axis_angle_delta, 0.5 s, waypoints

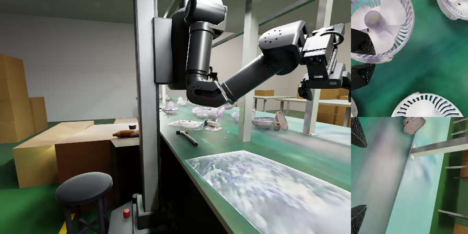R 378 -437 210, 75 32 -58, 39 -92 0, 92. L 482 484 112, 16 -9 -98, -81 55 -19, 14. Camera -282 -860 264, 26 95 -18, 96 -26 -1

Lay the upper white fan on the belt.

left position: -2.1 0.1 -3.7; rotation: 0.46 0.88 -0.11 6.6; gripper: 0.0
